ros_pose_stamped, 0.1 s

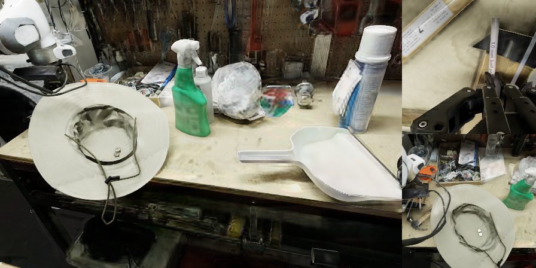R 601 99 33, 1 0 -100, -17 98 0, 7. Camera -21 -613 430, 77 28 -57, 28 -95 -9
pose: {position: {x: 0.6010, y: 0.0993, z: 0.0328}, orientation: {x: -0.087, y: 0.996, z: 0.001, w: 0.003}}
gripper: {position: 0.0073}

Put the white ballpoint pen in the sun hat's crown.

pose: {position: {x: 0.5946, y: 0.0900, z: 0.0697}, orientation: {x: -0.092, y: 0.996, z: 0.000, w: 0.000}}
gripper: {position: 0.0004}
